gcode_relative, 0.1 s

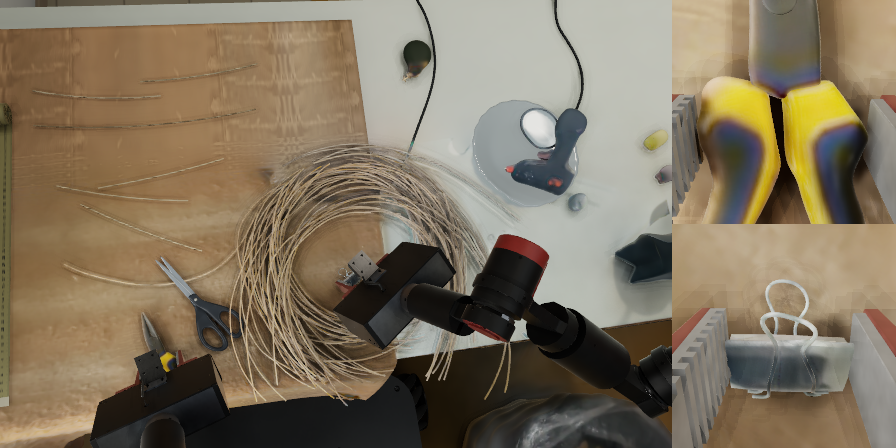R 406 -90 21, 34 25 -91, 59 -81 0, 33. L 315 192 18, 42 12 -90, 28 -96 0, 46. Camera 292 71 792, 25 -18 -95, -14 -98 15

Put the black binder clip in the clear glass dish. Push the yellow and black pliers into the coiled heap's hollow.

T1 G91 G1 X0.0 Y0.0 Z0.0 A0.0 B0.0 C0.0 S0.0
T2 G91 G1 X0.0 Y0.0 Z0.0 A0.0 B0.0 C0.0 S0.6
